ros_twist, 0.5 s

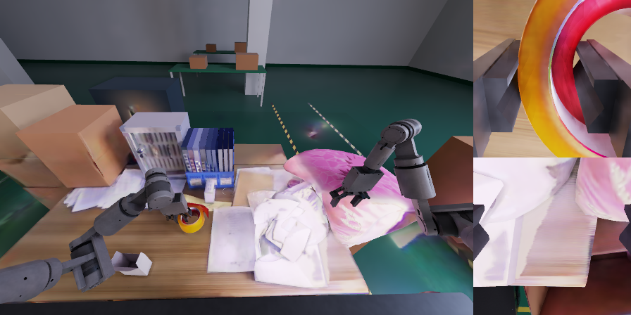R 493 -474 225, -2 1 -100, 2 -100 -1, 74. L 494 228 119, 16 1 -99, 14 -99 1, 27. Base. Camera 103 -2 812, 77 -3 -64, -2 -100 2

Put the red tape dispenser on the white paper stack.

right_twist: {linear: {x: 0.000, y: 0.000, z: 0.000}, angular: {x: 0.00, y: 0.00, z: 0.00}}
right_gripper: {position: 0.074}
left_twist: {linear: {x: -0.023, y: -0.168, z: -0.055}, angular: {x: -0.02, y: 0.03, z: -0.04}}
left_gripper: {position: 0.000}
cmd_vel: {linear: {x: 0.000, y: 0.000}, angular: {z: 0.000}}
